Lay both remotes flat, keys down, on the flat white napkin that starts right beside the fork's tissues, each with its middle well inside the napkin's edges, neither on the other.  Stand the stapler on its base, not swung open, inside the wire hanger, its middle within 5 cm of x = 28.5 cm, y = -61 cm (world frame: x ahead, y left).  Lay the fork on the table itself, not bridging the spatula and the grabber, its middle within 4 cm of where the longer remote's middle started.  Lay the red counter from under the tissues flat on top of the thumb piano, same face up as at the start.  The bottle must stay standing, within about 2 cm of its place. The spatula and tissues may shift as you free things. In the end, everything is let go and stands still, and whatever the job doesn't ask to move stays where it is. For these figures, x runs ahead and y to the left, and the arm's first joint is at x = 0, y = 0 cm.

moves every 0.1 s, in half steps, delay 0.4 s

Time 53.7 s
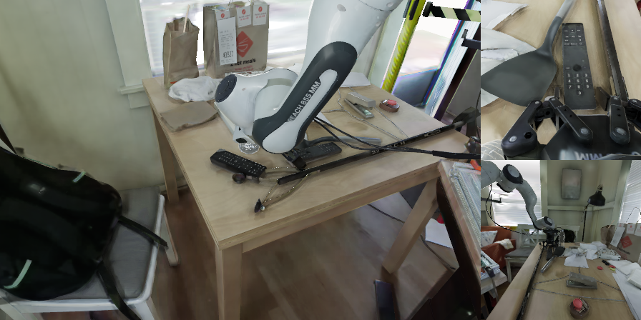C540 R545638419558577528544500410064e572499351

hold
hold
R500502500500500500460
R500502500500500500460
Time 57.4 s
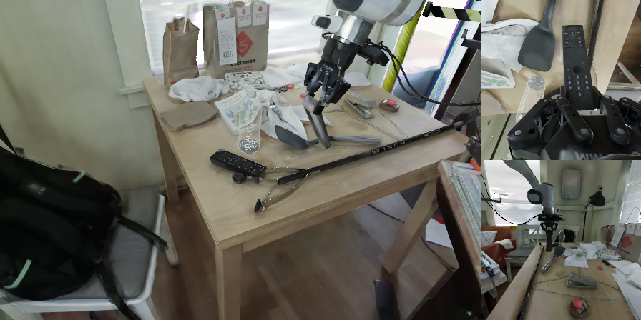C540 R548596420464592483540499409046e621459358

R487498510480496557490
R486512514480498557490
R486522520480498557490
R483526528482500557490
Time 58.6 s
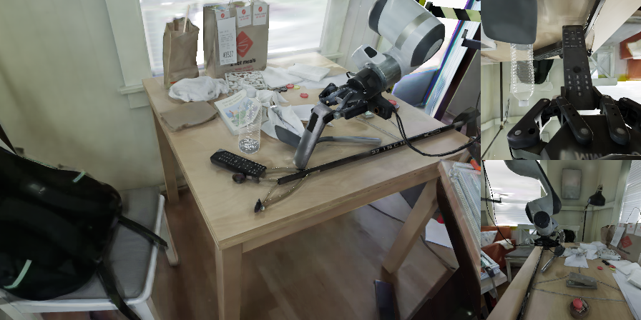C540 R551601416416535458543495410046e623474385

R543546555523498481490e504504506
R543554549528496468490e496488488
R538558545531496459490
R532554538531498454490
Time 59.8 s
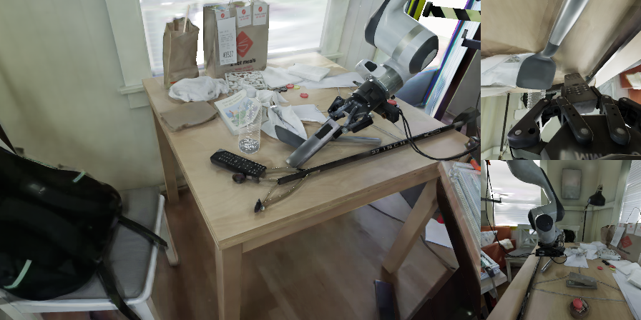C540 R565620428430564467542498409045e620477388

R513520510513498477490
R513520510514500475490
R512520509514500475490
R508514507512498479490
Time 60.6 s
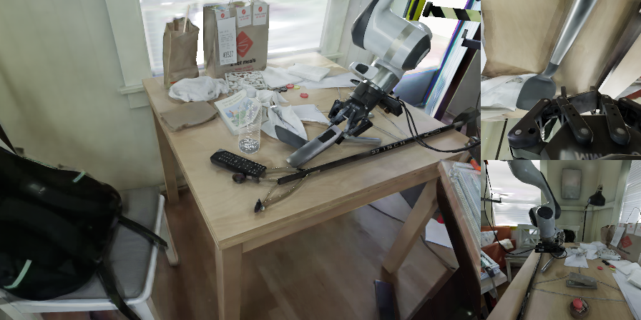C540 R569626429447580474542498409044e617475384

R502502505
R502500505
R502500505
R502500505
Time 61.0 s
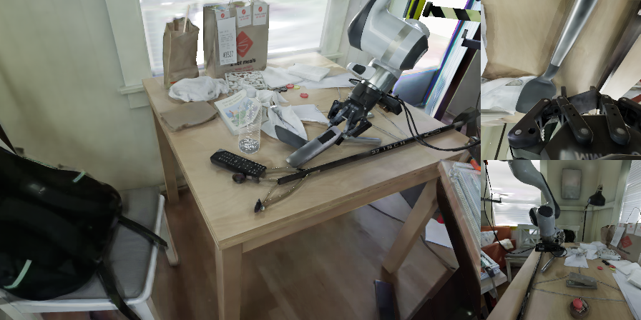C540 R569627430449583475542499409044e615475383

R502500505
R501498503
R501498503
hold
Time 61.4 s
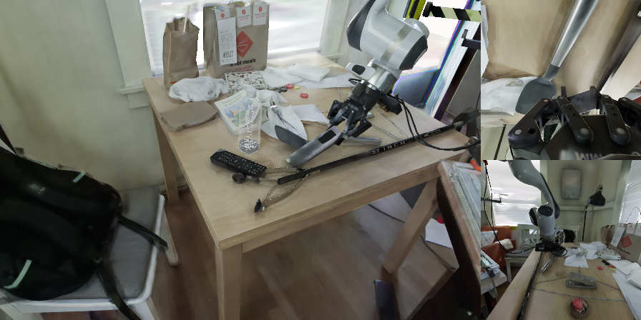C540 R569627430451584476542499409044e615475382

hold
hold
hold
hold
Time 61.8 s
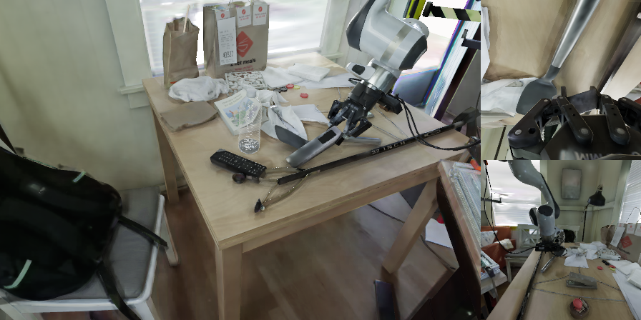C540 R569627430451584477542499409044e615475382

R498452499
R496404499
R496362500
R494334498
R495358502497512503490
R499392508497524503490
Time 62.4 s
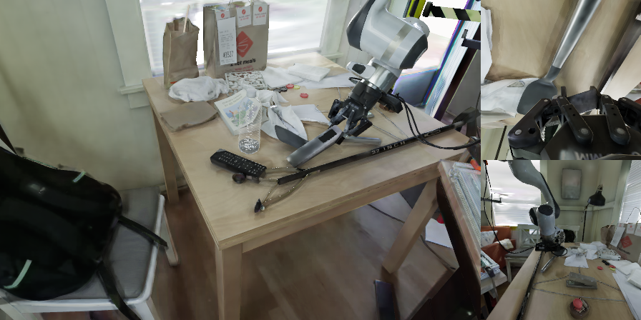C540 R570625431452585477542499409044e616472379

R500438511495536502490
R503470514494544500490
R501490526496550500490
R496498533497554501490
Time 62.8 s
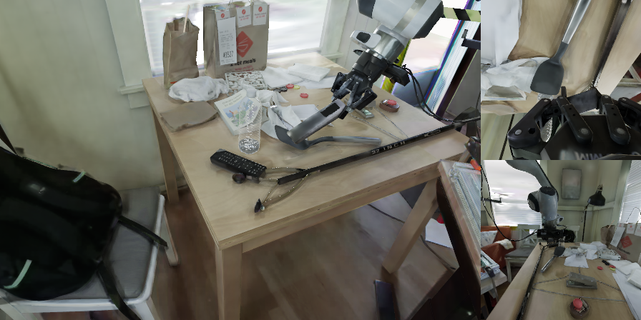C540 R568604436451585482536501407044e622464371

R494500538498554499490
R491500544498556499490
R491502546498556499490
R490504548497556501490
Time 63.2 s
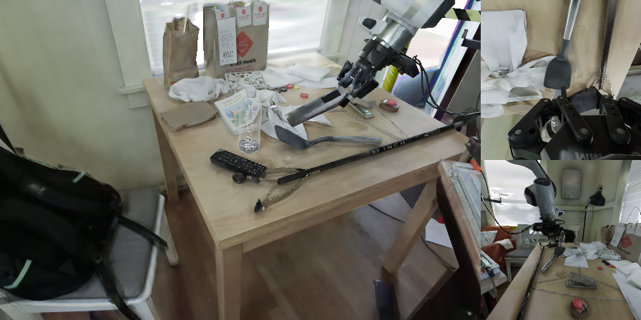C540 R569601439448585491514498401044e624461366

R492508548498556499490
R490512552498554499490
R488516553498554499490
R484516558498554499490
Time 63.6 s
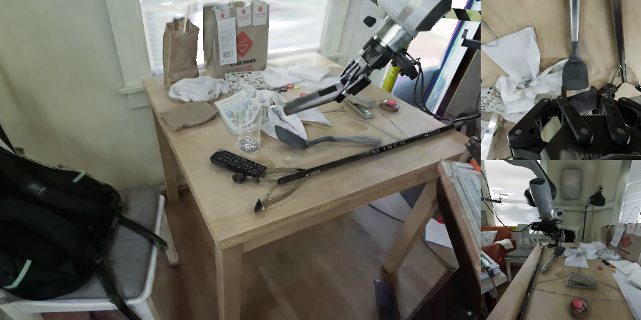C540 R570600446449586506486498401044e623461366

R484518563500556500490
R483518564501556498490
R483520564499556497490
R483522564499556497490
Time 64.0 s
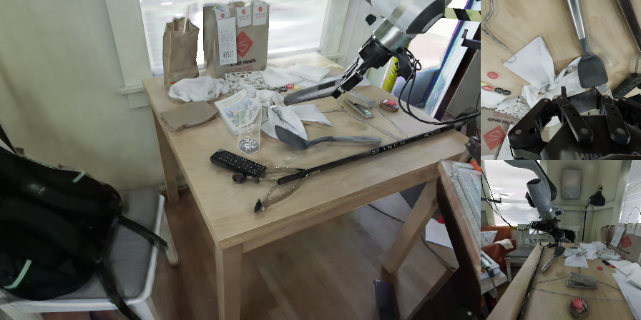C540 R571600452454587518459497409044e621462366

R483522566498556499490
R483524564500556500490
R485526565500556500490
R485528565499556497490
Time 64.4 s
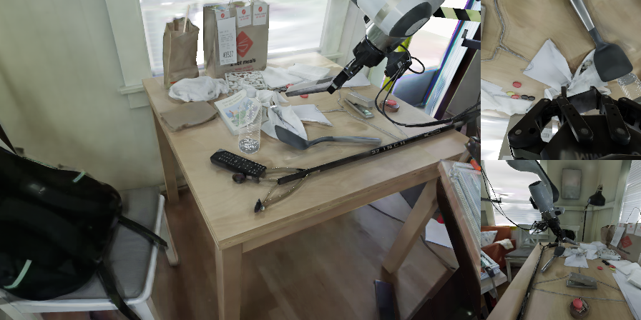C540 R571601460462587530435498424044e617464368

R489532562500556496490
R492534559500556496490
R491556555502546494490
R492574553502536494490
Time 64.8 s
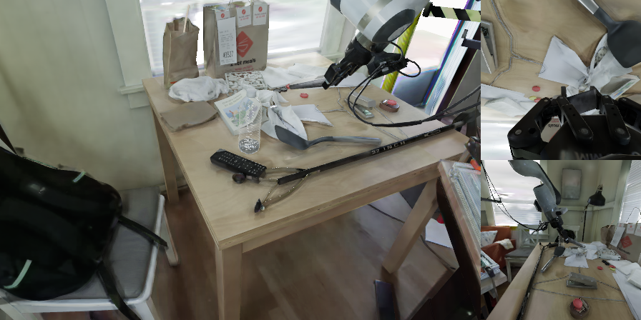C540 R570601467472588539416497445044e610468369

R497594542502522494490
R503608536502512494490
R504596527503506497490e500570588
R503596514e546566617
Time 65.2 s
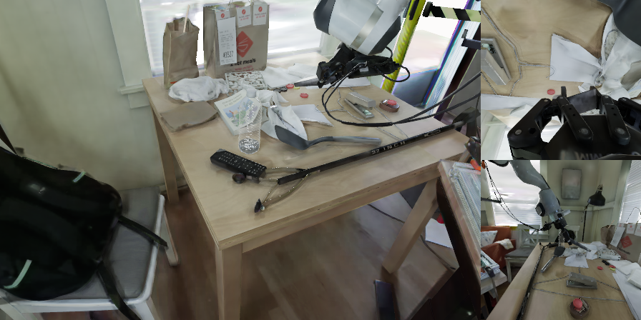C540 R568606472483589543405497468044e601474370

R503590508
R503570508
R503566508
R501562509
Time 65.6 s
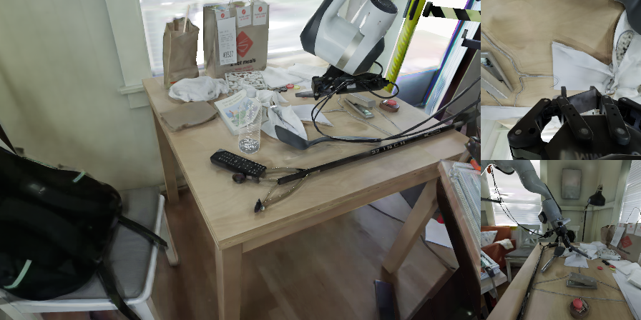C540 R569618473488589545404500473044e599483378

R495560502
R493564497
R493560495
R495560496
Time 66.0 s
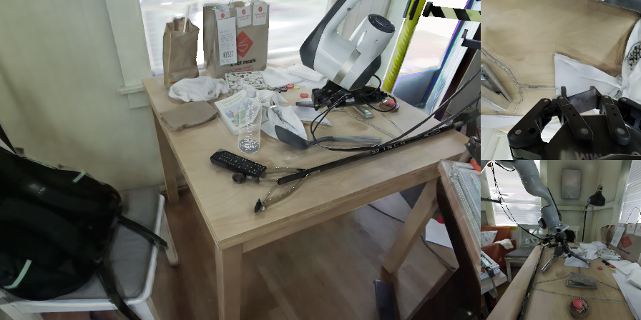C540 R571625473487588546404501473044e608488390

R496556499
R498554499e498538523
R497554501e496536520
R501552498
